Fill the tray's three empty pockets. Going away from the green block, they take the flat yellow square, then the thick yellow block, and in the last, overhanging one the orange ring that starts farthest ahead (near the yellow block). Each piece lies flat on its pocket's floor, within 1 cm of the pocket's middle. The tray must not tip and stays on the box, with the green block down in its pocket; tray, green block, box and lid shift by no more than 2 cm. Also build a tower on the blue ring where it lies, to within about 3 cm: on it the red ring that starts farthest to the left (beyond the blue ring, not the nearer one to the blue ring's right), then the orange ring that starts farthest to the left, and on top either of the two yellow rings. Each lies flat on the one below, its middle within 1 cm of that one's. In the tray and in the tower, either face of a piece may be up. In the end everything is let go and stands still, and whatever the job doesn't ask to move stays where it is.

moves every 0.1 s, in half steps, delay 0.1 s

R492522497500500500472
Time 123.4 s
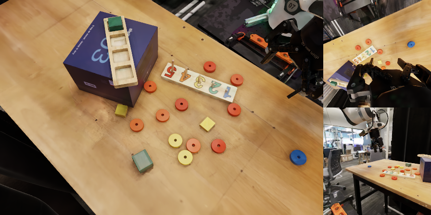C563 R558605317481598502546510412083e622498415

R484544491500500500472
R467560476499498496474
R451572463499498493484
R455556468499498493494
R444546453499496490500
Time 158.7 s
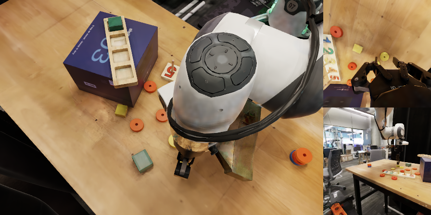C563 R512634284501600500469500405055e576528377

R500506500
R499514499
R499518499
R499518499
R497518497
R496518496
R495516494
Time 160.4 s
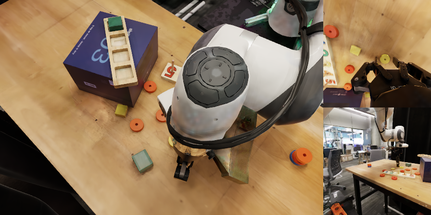C563 R512639284501600500469500405055e575530376

hold
R498500504
R500500506
R501500504
R501500504
R501500504
hold
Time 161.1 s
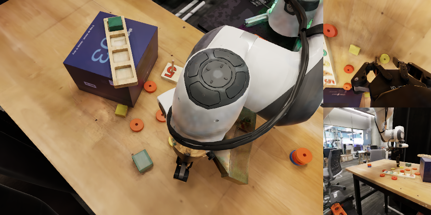C563 R511639284500600500469500405055e575530376

hold
R501496501
R501496501
R501496501
R501496501500500500460
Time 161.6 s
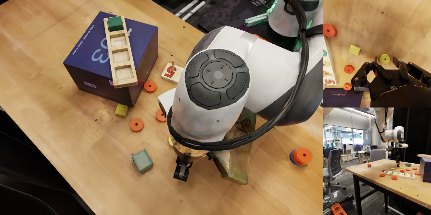C563 R511639284500600500469500405055e575530376

R501496501500500500460
R501496501500500500460
R501496501500500500460
R501498501500500500465
R503500503500500500465
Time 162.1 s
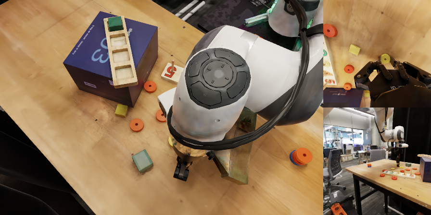C563 R511639284500600500469500405035e576530376

R501500501500500500465
hold
hold
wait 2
R507474499
R514446501
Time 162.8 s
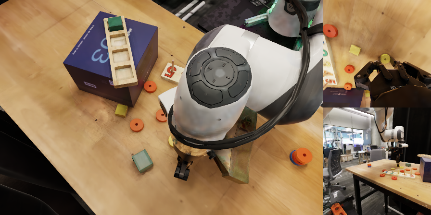C563 R512639284500600500469500405035e576529376

R533434500501502499490
R552432504500506497490
R579448507502508496490
R599464511503510495490
R610476512503510495490
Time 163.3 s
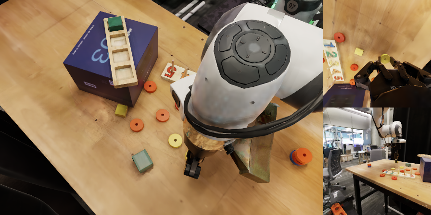C563 R517629283498600499466498406035e580523379

R587486510503508495490
R586488509500508494490
R587488508499510496490
R595488504499512496490
R579490501499510496490
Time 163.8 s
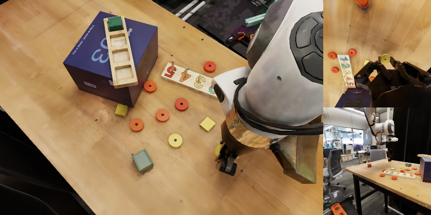C563 R533626284498600501461500408035e588517382

R584488500497510494490
R586486500496510496490
R596486500496512496490
R579486499496508496490
R584484497496510496490
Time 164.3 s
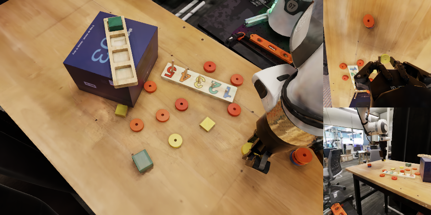C563 R548625285498600502456501410035e594512385

R587484498496510493490
R596484497496512493490
R580486496496510493490
R584488495496510496490
R585490496496510496490
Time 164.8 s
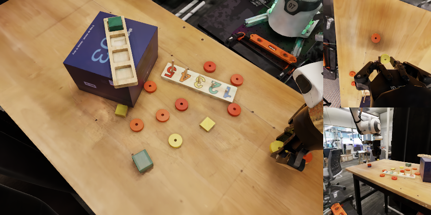C563 R563623285498600502452500412035e600509388

R587492495497510494490
R568492495497508494490
R557500492496508493490
R547508493496508493490
R541512492496506493490
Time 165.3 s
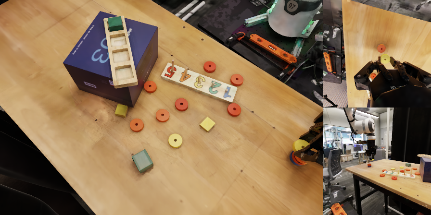C563 R575623286497600502448500415035e604507389

R535518491496506493490
R528518489496504493490
R522516488497502494490
R518516487497502494490
R518516484497502494490
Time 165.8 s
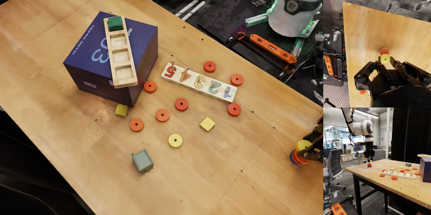C563 R578627287497600501446500416035e605506389

R517518482497502494490
R515520481497502494490
R512516481497502494490
R511512479497502494490
R508508479
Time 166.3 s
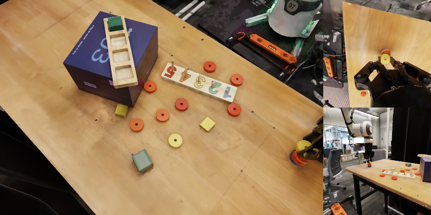C563 R580629287498600501446500416035e605507389

R508506479
R508504479
R508504479
R508504479
R507502481
R505500485
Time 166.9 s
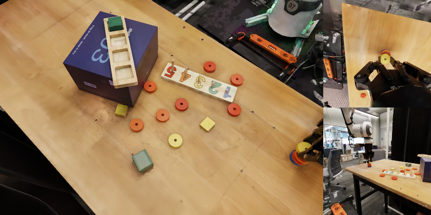C563 R580630286499600500445500416035e605507388

R502500490
R500498497
R500498500
hold
R500498506
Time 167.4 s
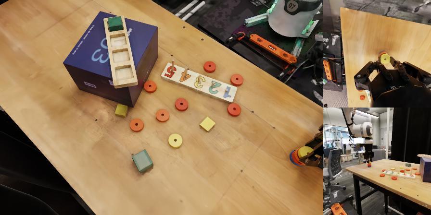C563 R581630284500600499444500417035e604508387

R500498506
R500498506
R500498506
R500498506
R500498506
R500498503
hold
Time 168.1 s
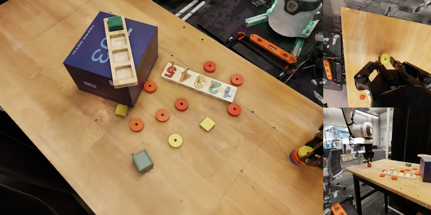C563 R581630284500600500445500416035e604508387

hold
R500502503
R500506503
R501506501500500500517
R501506501500500500517
R500506503500500500517
R500506503500500500509
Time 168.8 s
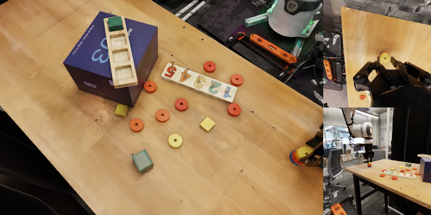C563 R581630284500600500445500416046e604508387

R500506503
R500506503
R501506501
R501506501
hold
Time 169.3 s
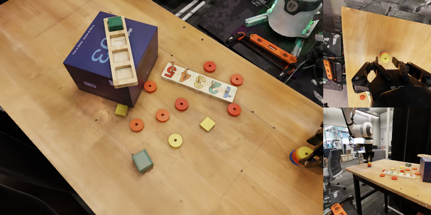C563 R581630285500600500445501416051e604508387

hold
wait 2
R494478500
R489456502
R473446508
R458442516500502500500
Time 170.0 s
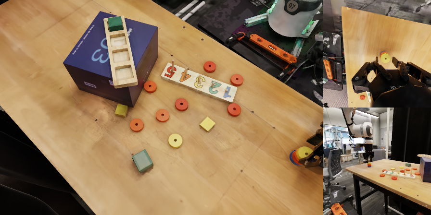C563 R581629285500600500445500416051e604508387

R438456529501506501500
R420472537503508500500
R416486541503510500500
R413496543501510499500
R414500545501510499500
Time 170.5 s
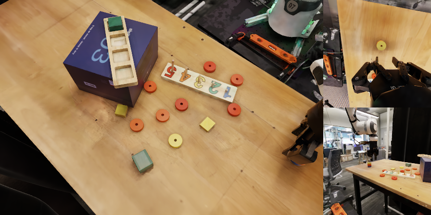C563 R568625289499600499442499419051e603506391

R415504544501510499500
R440502532501506499500
R440504529501506499500
R435508529501508499500
R422512533501510499500
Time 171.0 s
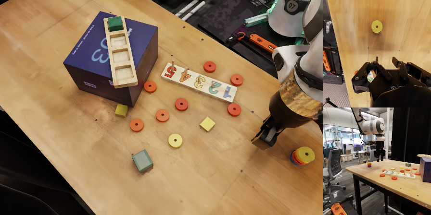C563 R554625296499600500438500422051e600506392

R436510525499508499500
R431510522499508499500
R428510519499508499500
R424510517497508500500
R430510512497506500500
